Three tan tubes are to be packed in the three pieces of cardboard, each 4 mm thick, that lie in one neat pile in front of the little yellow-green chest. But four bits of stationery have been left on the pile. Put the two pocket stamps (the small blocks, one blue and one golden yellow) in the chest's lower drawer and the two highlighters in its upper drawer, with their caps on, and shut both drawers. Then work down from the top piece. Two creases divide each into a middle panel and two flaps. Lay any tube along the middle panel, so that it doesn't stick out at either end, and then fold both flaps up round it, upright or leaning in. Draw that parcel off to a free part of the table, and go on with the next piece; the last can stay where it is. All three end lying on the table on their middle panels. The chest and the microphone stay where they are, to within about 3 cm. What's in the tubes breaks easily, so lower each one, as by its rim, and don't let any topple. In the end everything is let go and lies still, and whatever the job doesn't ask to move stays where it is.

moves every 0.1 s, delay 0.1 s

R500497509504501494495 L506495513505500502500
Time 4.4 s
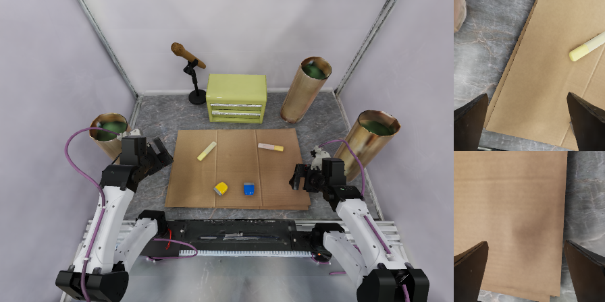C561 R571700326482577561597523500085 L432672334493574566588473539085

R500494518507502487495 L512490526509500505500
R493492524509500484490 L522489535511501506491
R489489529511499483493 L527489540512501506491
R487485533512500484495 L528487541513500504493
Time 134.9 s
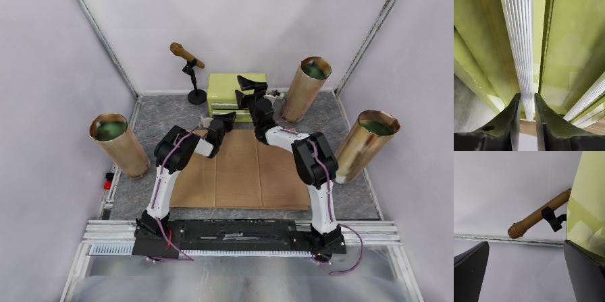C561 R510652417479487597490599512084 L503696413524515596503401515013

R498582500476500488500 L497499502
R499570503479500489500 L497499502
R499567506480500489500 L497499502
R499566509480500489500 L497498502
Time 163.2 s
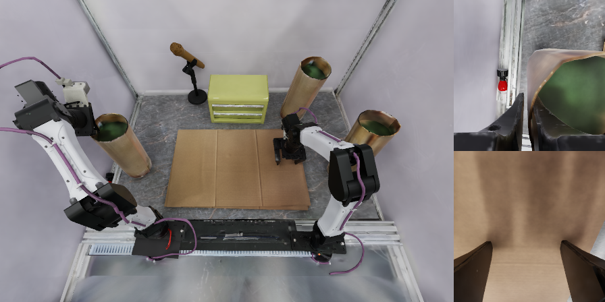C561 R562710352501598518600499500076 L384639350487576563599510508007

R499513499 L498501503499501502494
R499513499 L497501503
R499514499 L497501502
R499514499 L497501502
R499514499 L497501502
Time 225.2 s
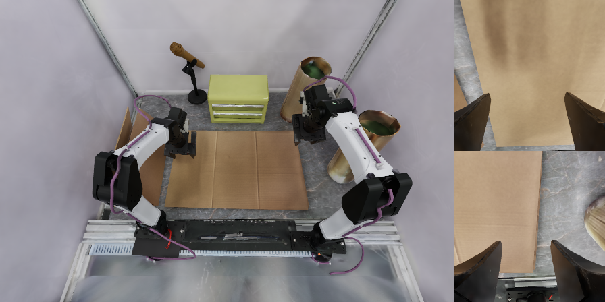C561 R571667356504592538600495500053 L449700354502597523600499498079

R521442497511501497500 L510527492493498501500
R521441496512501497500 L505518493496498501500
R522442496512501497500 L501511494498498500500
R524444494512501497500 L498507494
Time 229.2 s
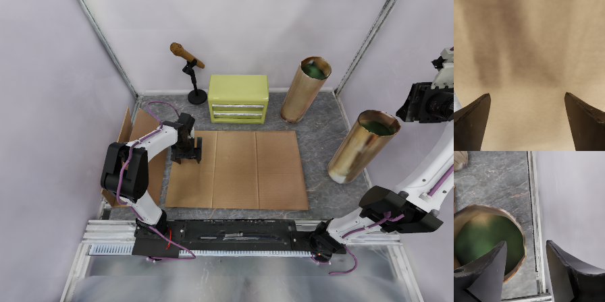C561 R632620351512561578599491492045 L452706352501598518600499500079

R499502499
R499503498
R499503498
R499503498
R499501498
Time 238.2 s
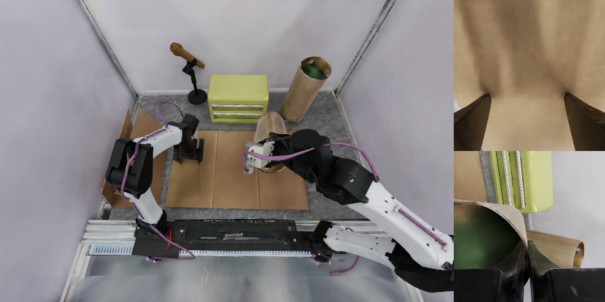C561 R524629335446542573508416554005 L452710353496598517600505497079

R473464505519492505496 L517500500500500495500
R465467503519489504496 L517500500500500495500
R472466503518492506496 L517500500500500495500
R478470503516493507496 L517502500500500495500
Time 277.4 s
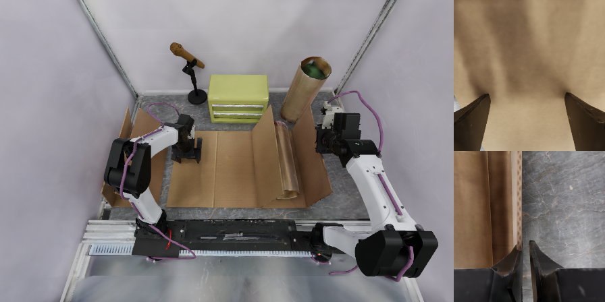C561 R586670352502573569600499499010 L450711355502598519600499496080

R574510478491504475491 L498506497
R582510478491505475491 L498506497
R570510479491504476490 L498506497
R572510480491504476490 L498506497
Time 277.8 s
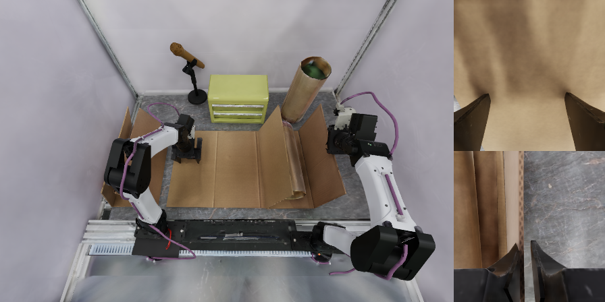C561 R596670351504572569600497498012 L450711355502598519600499496080

R570509481491503476490 L498506497
R581509480491504474490 L498506497
R573507480491504473487 L498506497
R576505480491504472485 L498506497
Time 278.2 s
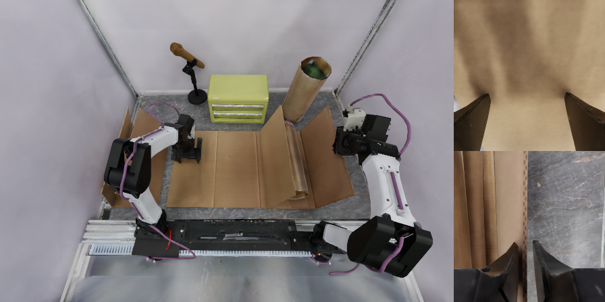C561 R604672351502573568600498498018 L450711355502598519600499496080

R569502481492504472483 L498506497
R574501481492505471483 L498506497
R575499482492505470481 L498506497
R575498482492505470480 L499506497
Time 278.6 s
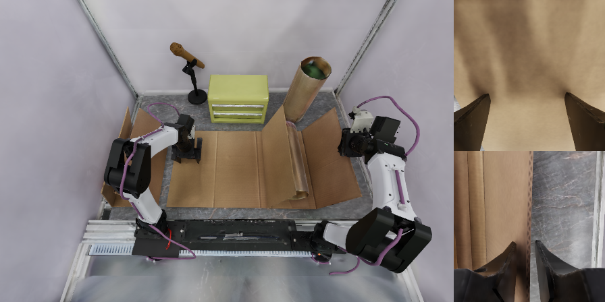C561 R609674350502573568600498499022 L450711355502598519600499496080

R570496483493504470479 L499506496
R568494483493504469478 L499506497
R567492484494504469477 L498506497
R567491484494504469477 L498506497
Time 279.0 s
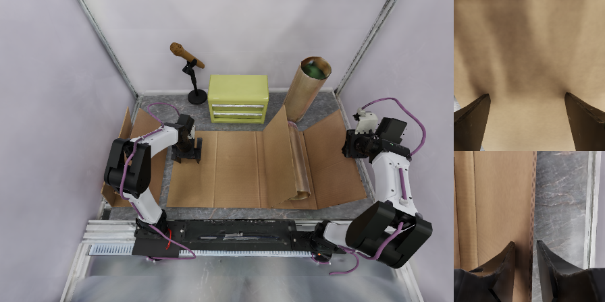C561 R614676350503574567600497499024 L450711355502598519600499496080

R565491485494505469490 L498506497
R562490485494505469490 L498506497
R559489486494505470490 L498506497
R558489486495505470490 L498506497
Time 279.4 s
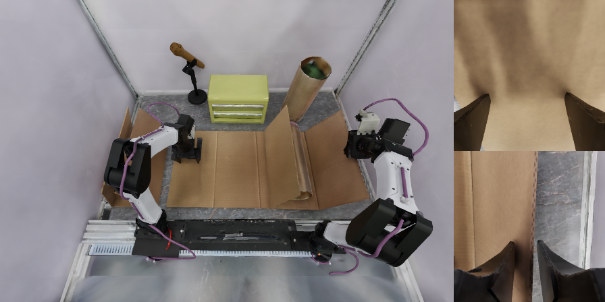C561 R615676349503574567600496499025 L450711355502598519600499496080

R558489486495505470490 L498506497
R555488486495505470490 L498506497
R552487486495505471490 L498506496
R549487486495506471490 L499506497
R546487486495506471490 L498506497
R547487486495506471490 L498506497
R547487486495506471490 L498506497
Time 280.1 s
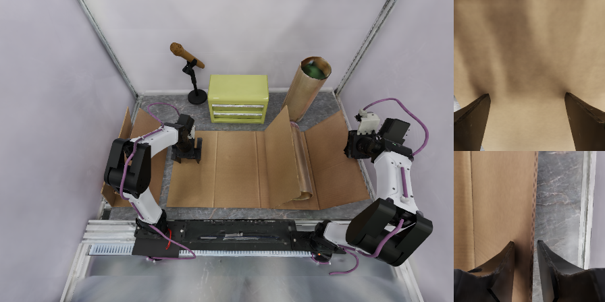C561 R615676350503574567600495500025 L450711355502598519600499496080

R547487486495506471490 L499506497
R548487486495506471490 L499506497
R548488486495506472490 L498506497
R548488486495506472490 L498506497
R547488486495506472490 L498506497
R547489486494506473490 L498506497
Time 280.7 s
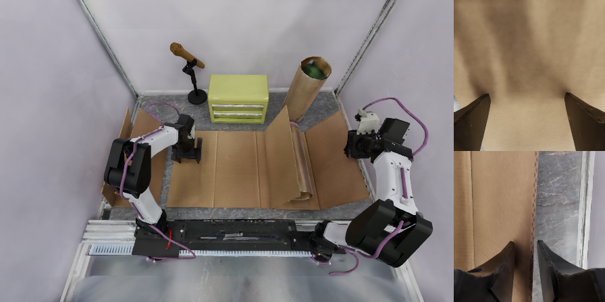C561 R616675349505574567600493501025 L450711355502598519600499496080

R546491487494507474490 L498506497
R545492487494507475490 L498506497
R544492487494507476490 L499506497
R543492487494507476490 L499506497
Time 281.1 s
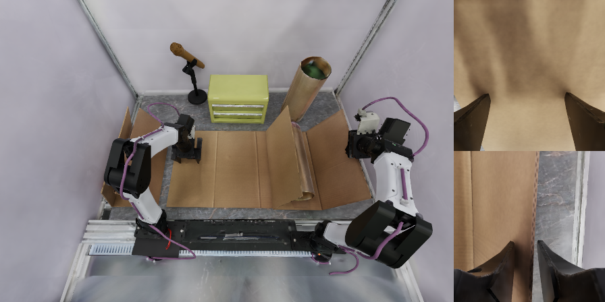C561 R616675349506574567600491501026 L450711355502598519600499496080

R542493487494507477490 L499506497
R542493487494507477490 L498506497
R542493487494508477490 L498506497
R541493487494508478490 L498506497
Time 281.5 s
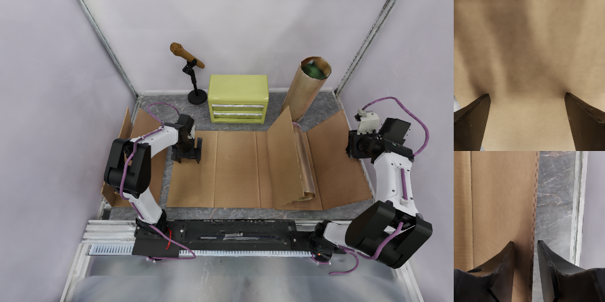C561 R617675349506574567599490502026 L450711355502598519600499496080

R541493487495508478490 L498506497
R541493487495508478490 L498506497
R540493487495508478490 L498506497
R538494488494507479490 L499506496
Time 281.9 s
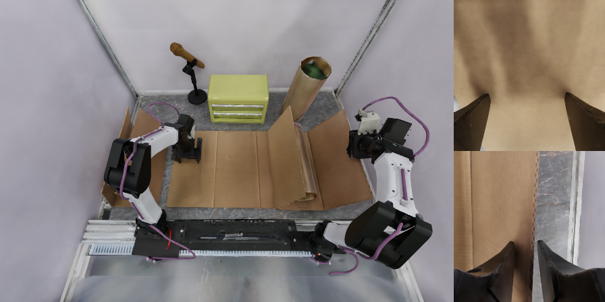C561 R619674349510573567599485501026 L450711355502598519600499496080

R531496490495507483490 L499506497
R524498492495506487490 L498506497
R516500493496506492490 L498506497
R510501493497505495490 L498506497
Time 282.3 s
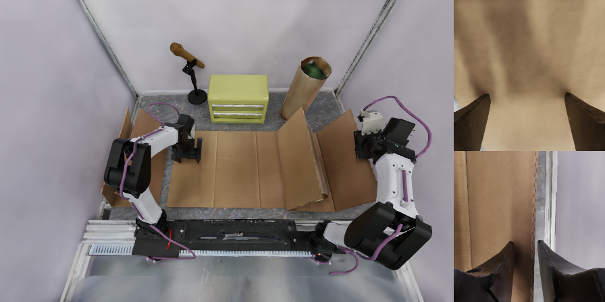C561 R625672348521572566596473499026 L450711355502598519600499496080

R507502494497505498490 L499506497
R504503495497504499490 L498506497
R500504496498502501490 L498506497
R499504496498502502490 L498506497
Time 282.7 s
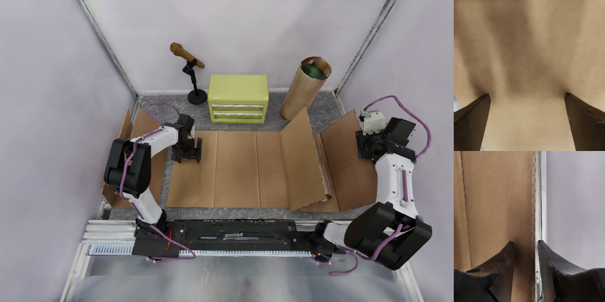C561 R628672347526572565595469497027 L450711355502598519600499496080

R498504497498501502490 L499506497
R497504497498501502490 L499506496
R497504497498501503490 L498506497
R497504497498501503490 L498506497
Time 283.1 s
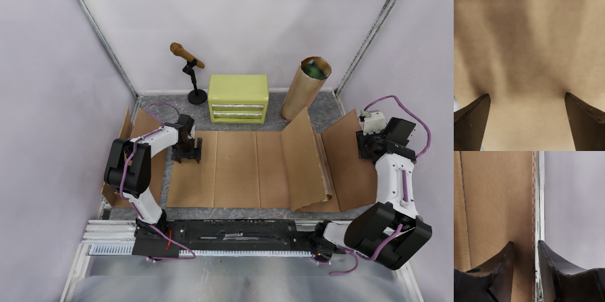C561 R628672347527572564595468496027 L450711355502598519600499496080

R496504497498500503490 L498506497
R496504498499500503490 L499506497
R496504498499500503490 L498506497
R498504499499500501490 L498506497
R500504500500500499490 L498506497
R501504500500500499514 L499506497
R500504500 L499506497
R500504500 L498506497
R487506506503497507490 L498506497
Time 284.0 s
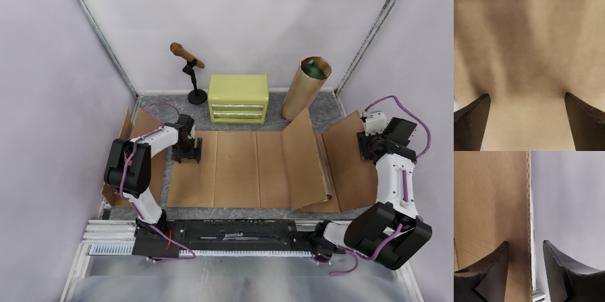C561 R634671344538571559590458493040 L450711355502598519600499496080

R477508511505494511488 L498506497
R473509514506493514491 L499506497
R473509514506492514500 L498506497
R473509514506492514500 L498506497
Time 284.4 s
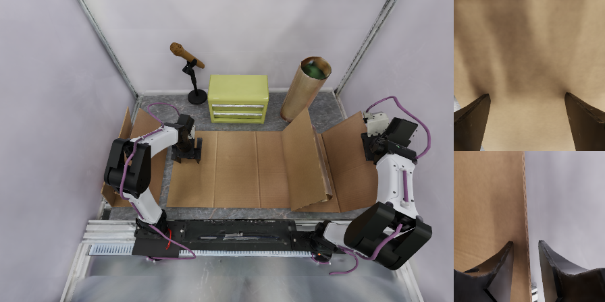C561 R635671343540571558589456491028 L450711355502598519600499496080

R475507513506492512500 L498506497
R478505512505492511500 L499506496
R476489512505492509500 L499506497
R473475511504492509500 L498506497
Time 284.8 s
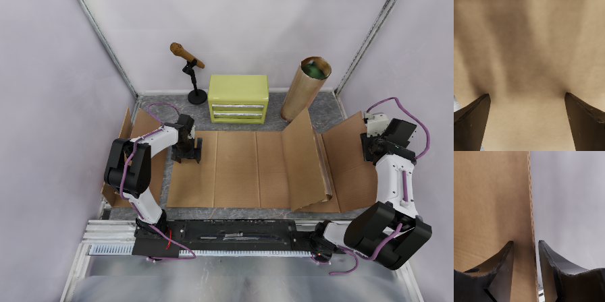C561 R634672344539571558591460489028 L450711355502598519600499496080

R470462511504491508500 L498506497
R469451510504491507500 L498506497
R462460508503493508500 L499506497
R454474506500494510500 L498506497
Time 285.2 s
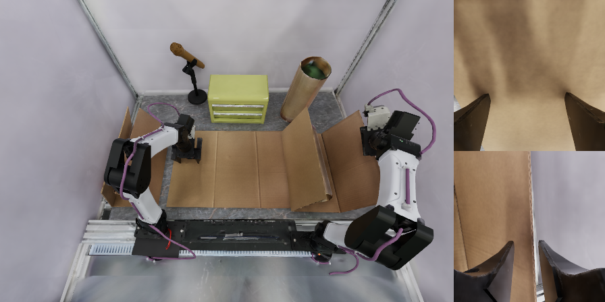C561 R628662347533571562593464492028 L450711355502598519600499496080

R446487504498495512500 L498506497
R446490503498496512500 L498506497
R449487503499498512500 L499506497
R452486503499499511500 L499506496
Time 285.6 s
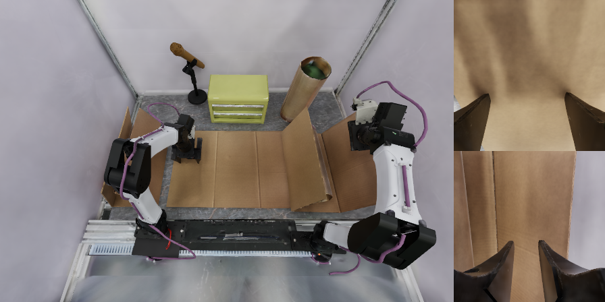C561 R612661349521576561597475498028 L450711355502598519600499496080

R453485503499499510500 L498506497
R453487504499499511500 L498506497
R454490504498500511500 L498506497
R454491504497500511500 L499506496
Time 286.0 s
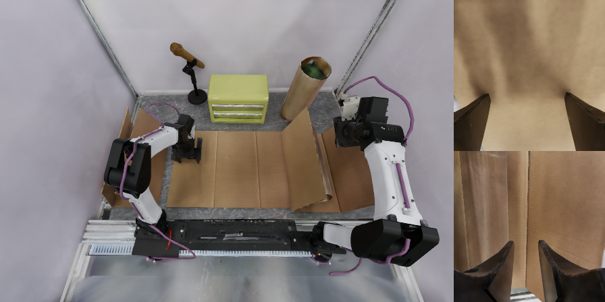C561 R597659351512579560599485501028 L450711355502598519600499496080

R453490504497500511500 L499506497
R454489504498500511500 L498506497
R456496504498500510500 L498506497
R458504504498500510500 L498506497
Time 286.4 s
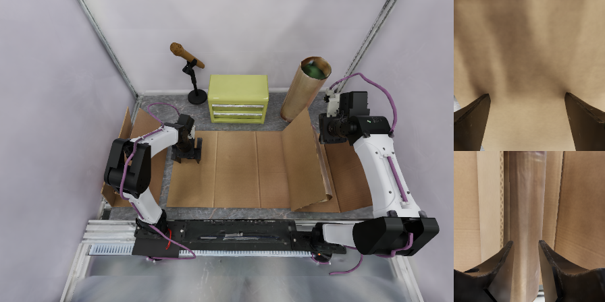C561 R582659353503581558600494502028 L450711355502598519600499496080

R471518502498500507500 L498506497
R483528501499500505500 L498506497
R498533501 L498506497
R504527503 L499506497
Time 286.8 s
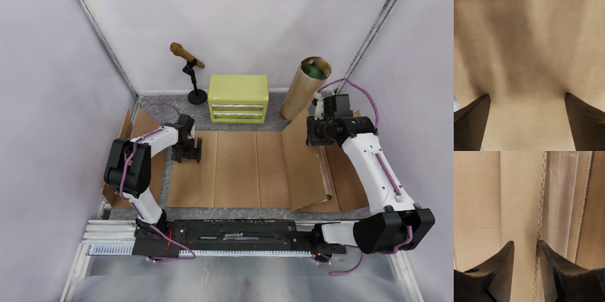C561 R576669351500585553600500501028 L450711355502598519600499496080

R512508507506499501500 L499506496
R519495509507498501500 L499506497
R525488507507497501500 L498506497
R528487507506496500500 L498506497
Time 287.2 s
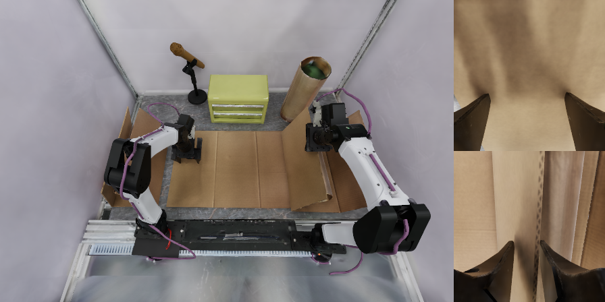C561 R578674351498585552600503500028 L450711355502598519600499496080

R533488507506497497500 L498506497
R538490507505497495500 L499506496
R544491507505498492500 L499506497
R550492507504499490500 L499506497
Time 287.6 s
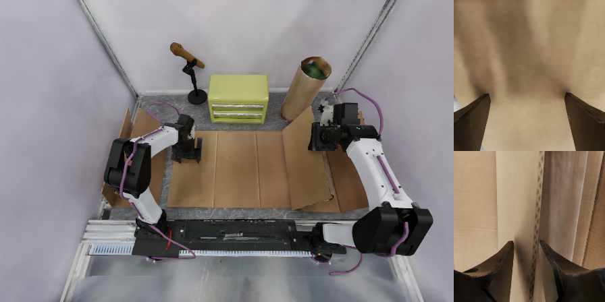C561 R581672352488583554599512503029 L450711355502598519600499496080

R556493507503500487500 L498506497
R561495507503501485500 L498506497
R565499507502502483500 L499506497
R567502507501502483500 L499506496
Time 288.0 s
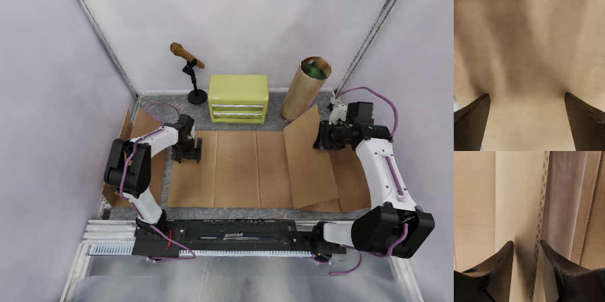C561 R585669352483581556598518505030 L450711355502598519600499496080

R567505508500503481500 L499506497
R566508508499503480500 L499506497
R559511508499503479500 L499506497
R554513508498503480500 L499506497
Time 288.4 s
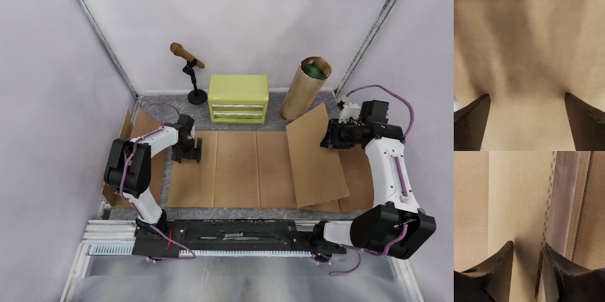C561 R590666351481579559598519506030 L450711355502598519600499496080

R551515508498504480500 L498506497
R551515508498505480500 L498506497
R547512508498505480500 L498506497
R543509508498505480500 L499506497
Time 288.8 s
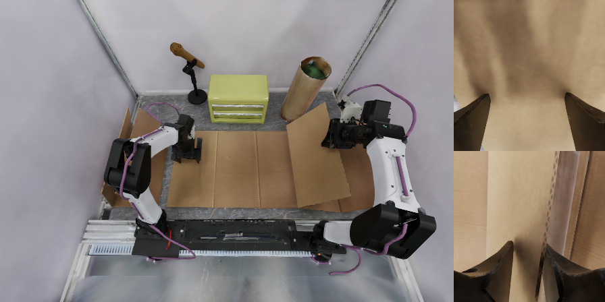C561 R590666352481579558598519507030 L450711355502598519600499496080

R536501507498505480500 L499506496
R529494507498505480500 L499506497
R524480507498505480500 L499506497
R519465507499505481500 L499506496
R515458507501505485500 L499506496
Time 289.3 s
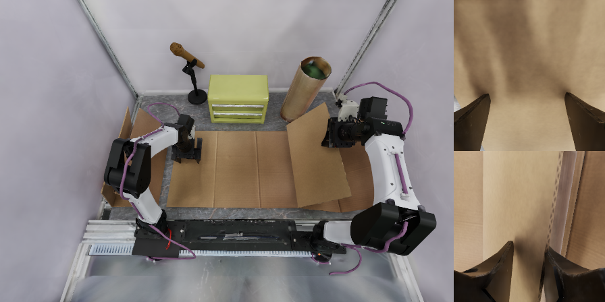C561 R592663352491584554600509503030 L450711355502598519600499496080

R508455506503503489500 L499505497
R505464504504501493500 L498506497
R502480499501500496500 L498506497
R500494496 L498506497
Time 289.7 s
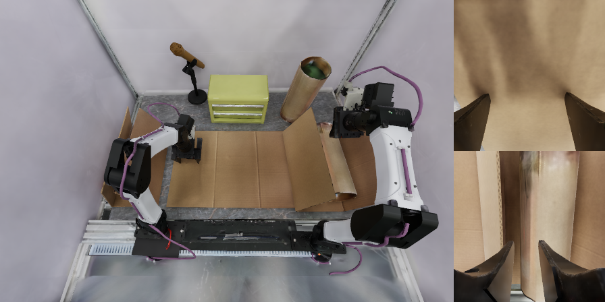C561 R595654354499581558600501500028 L450711355502598519600499496080

R498498496 L499506497
R497496498 L499506496
R496494499 L499506497
R496493500501497501500 L499506497
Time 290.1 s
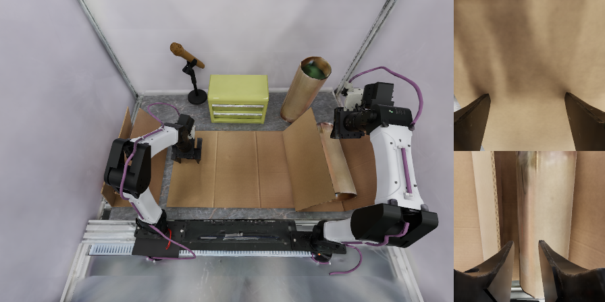C561 R595655353500583556600500500028 L450711355502598519600499496080

R497494501 L499506497
R498497500 L499506497
L499506496
L499506497
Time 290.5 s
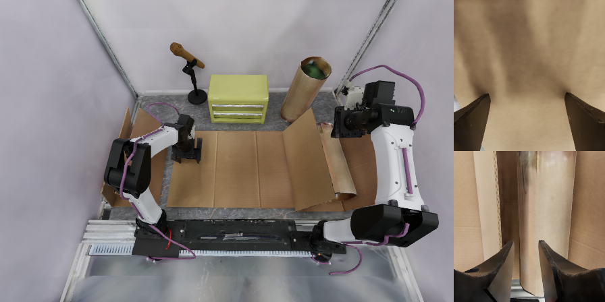C561 R595653353500583556600500500028 L450711355502598519600499496080

L498506497
L498506497
L499506497
L499506496
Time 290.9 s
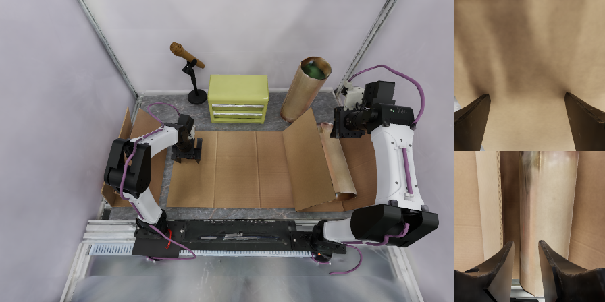C561 R594653353498582557600501502028 L450711355502598519600499496080

L499506496
L498506497
L499506497
R512501499500501499500 L499506497
R524502498499501499500 L499506496
R537504496498501499509 L498506497
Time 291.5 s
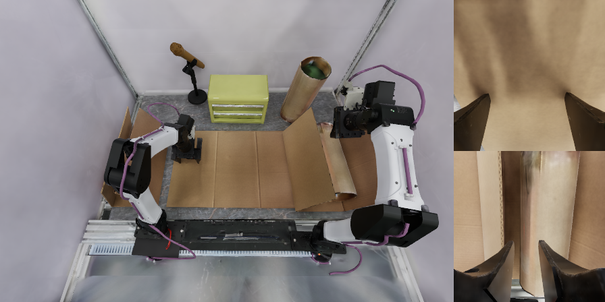C561 R596653353498582557600501502028 L450711355502598519600499496080

R546506495497501499509 L498506497
R544507494496499500507 L499506497
R542508494496498500507 L499506497
R541507493496498501507 L499506496
